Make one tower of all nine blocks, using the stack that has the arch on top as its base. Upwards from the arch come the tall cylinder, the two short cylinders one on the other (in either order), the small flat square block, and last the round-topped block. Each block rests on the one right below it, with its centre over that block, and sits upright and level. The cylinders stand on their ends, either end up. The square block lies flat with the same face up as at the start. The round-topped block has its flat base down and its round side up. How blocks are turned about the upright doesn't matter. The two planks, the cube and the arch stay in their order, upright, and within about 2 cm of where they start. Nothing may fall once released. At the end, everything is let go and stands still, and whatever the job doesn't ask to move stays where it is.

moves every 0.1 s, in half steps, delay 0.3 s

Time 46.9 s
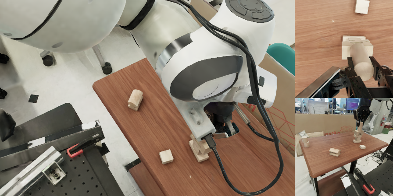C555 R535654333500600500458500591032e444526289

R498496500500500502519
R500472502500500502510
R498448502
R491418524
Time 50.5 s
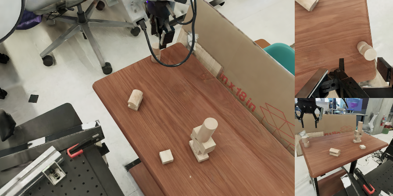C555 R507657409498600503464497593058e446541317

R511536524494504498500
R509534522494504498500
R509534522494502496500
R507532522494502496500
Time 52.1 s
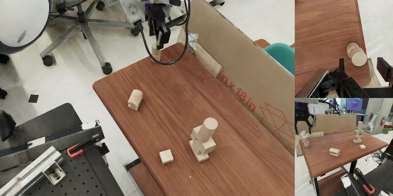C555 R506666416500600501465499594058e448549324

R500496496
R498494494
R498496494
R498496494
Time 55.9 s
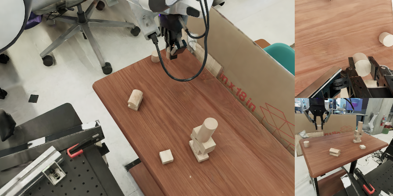C555 R517659396502600500468501595029e448540313

R504456402502496506490
R504458404502496506490
R505458406504496506490
R505458406504496506490
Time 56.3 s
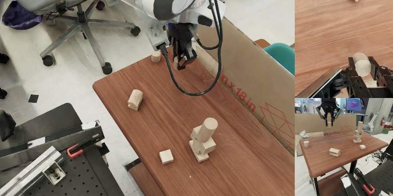C555 R522653380502600499467502594029e446533305

R505460406504496506490
R505460408504496504490
R505462408504496504490
R505462410504496504490
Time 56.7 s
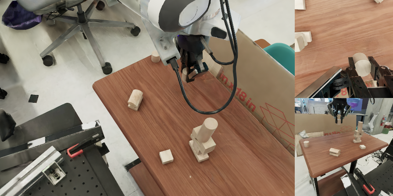C555 R526649366502600499467502594029e444529299

R507464412504496506490
R507466414504494506490
R503468422504494506490
R498472432502496506490
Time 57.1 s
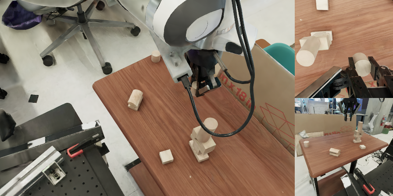C555 R530646354502600499468502595029e442526293

R494474444502496506490
R487480464502496506490
R485484471502494506490
R485488475502494508490
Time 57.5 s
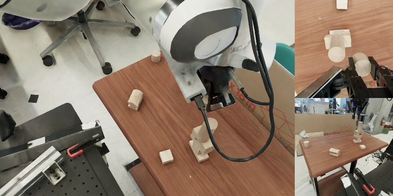C555 R534643342502600499467502595029e440524289

R487488474502496506490
R487488474504496506490
R487488476504496506490
R487488478504496506490
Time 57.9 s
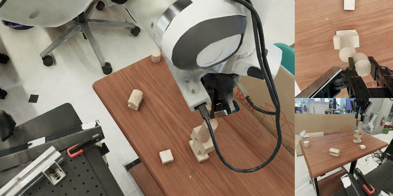C555 R536642338502600499467502594029e440523287

R489488480504496506490
R489488482504496506490
R488488488504496506490
R484488495504496506490
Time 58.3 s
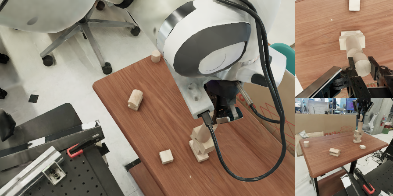C555 R536642335502600499467502594029e440523287

R482488499504496506490
R482488499504496506490
R484488499502496504490
R488490496
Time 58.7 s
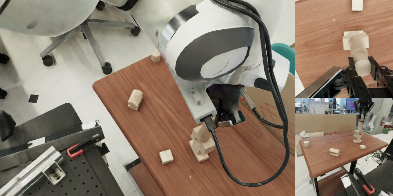C555 R537642333502600499467501594029e439523286

R492494498
R496498500
hold
R500504502
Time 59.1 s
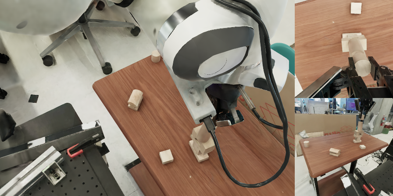C555 R535641333500600500466500594029e438522285

R502504502
R502502502
R504502502
R504502502
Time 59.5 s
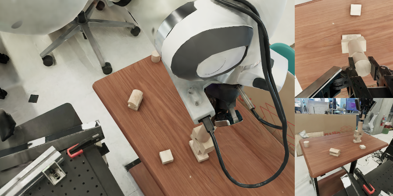C555 R534641333500600500465500594029e438522285

R504502502
R504502502
R504502502
R504508502
R504514502
R504518502
R504520502
R504522502
R506520504
R508516504
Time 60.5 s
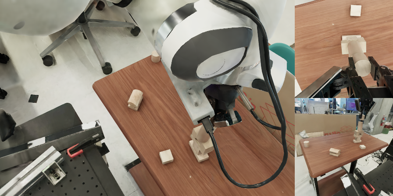C555 R534641332499600500465500594029e438522285

R508512504
R508510504
R508508504
R506506504
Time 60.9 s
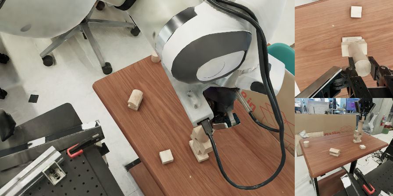C555 R533643332498600499465500594029e439523286

R504506502
hold
hold
hold
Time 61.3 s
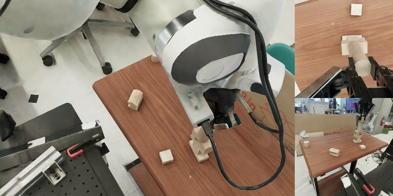C555 R534644333500600500465500594029e439523286

R498498500500500500529
R498498500500500500529
R498498500500500500529
R498498500500500500522
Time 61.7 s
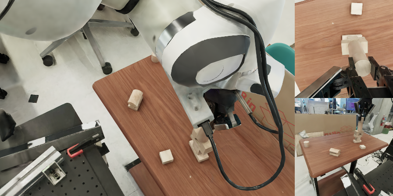C555 R535645333500600500465500594029e440523286

R498476502500500500513
R498454502
R491424524
R482402543
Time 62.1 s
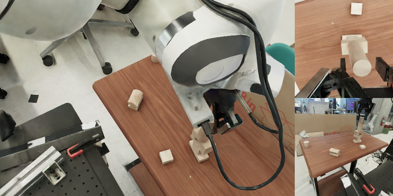C555 R535645333500600500465500594058e439523286

R470418567
R463444581
R461474585
R463500583494502504500
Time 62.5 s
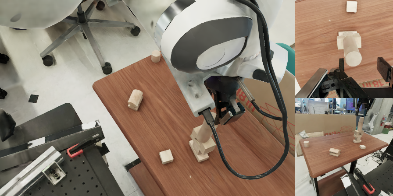C555 R534637337501600502465499594058e437522285

R467514581494502504500
R473522581494502504500
R479530581494502504500
R483534585494502502500
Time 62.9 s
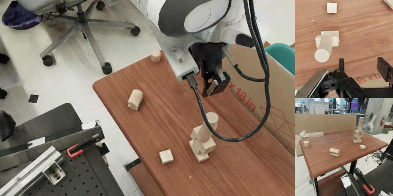C555 R527633352501600503465498593058e435522287

R485536585
R487540587
R489542588
R491542586
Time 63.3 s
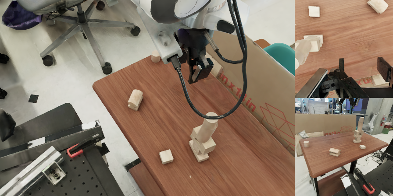C555 R522637363499600502465498594058e437524292

R491544586
R491546586
R493548586
R493550586
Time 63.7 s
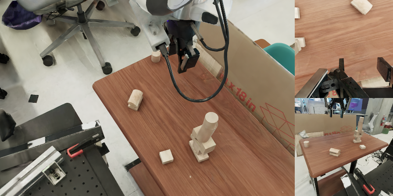C555 R517643375498600502465497594058e440527298

R493552586
R493552586496500496500
R493554586496500496500
R493556586496500496500
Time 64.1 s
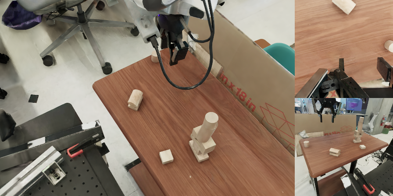C555 R513650387498600502465497594058e443532305

R493558584496500496500
R495560582496502496500
R497558574496502494500
R500552566496500494500
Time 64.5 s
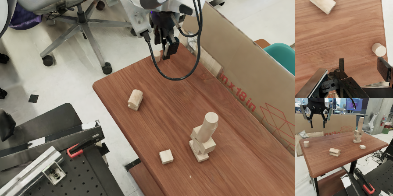C555 R509658400498600502465497594058e446539313

R504544556496500494500
R508538544496500496500
R511532532496500494500
R513528524496500494500
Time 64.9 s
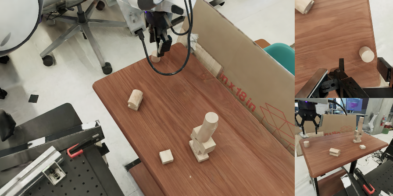C555 R506665408498600502465497594058e448544319

R511526520496500494500
R509522518496500494500
R509522518496500494500
R509520518496500494500
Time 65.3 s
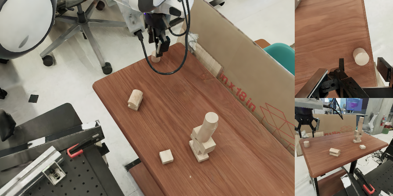C555 R506670412497600502465497594058e449549322

R509520518496500494500
R511514514496500494500
R510510512496500494500
R512506510496500494500
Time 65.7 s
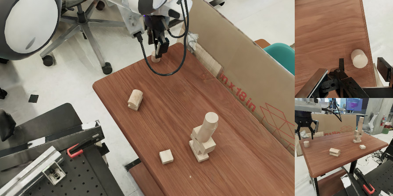C555 R505673413497600502466497594058e450551323

R512504508496500494500
R510502508496498494500
R510502506496498494500
R508504504
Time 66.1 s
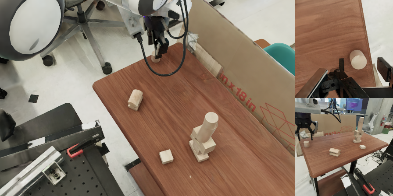C555 R505674414497600502466497594058e450552324

R506504502
R506502498
R504500496
R502498494
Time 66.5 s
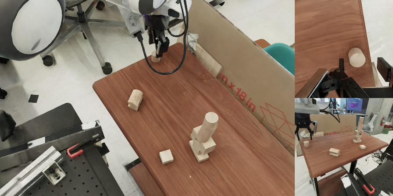C555 R506674415500600501465499594058e450553325

R498496494
R498496496
R496498496
R498498498
